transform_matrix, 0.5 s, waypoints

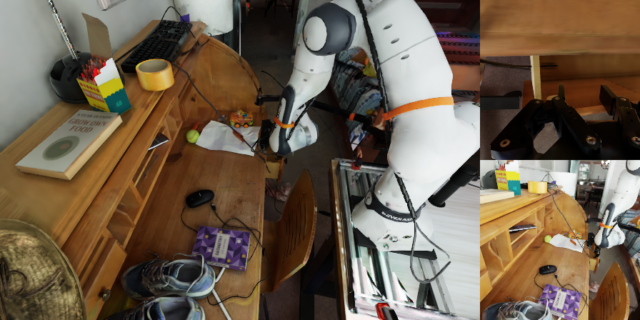R 321 -395 124, 10 -23 -97, 9 -97 23, 51. Camera 327 443 925, 15 -68 -72, -98 -21 0
matrix: 0.991 0.088 0.096 0.321 0.108 -0.968 -0.226 -0.395 0.073 0.234 -0.969 0.124; gripper: 0.051

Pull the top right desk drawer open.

matrix: 0.989 0.123 -0.078 0.254 0.101 -0.965 -0.243 -0.407 -0.105 0.232 -0.967 0.119
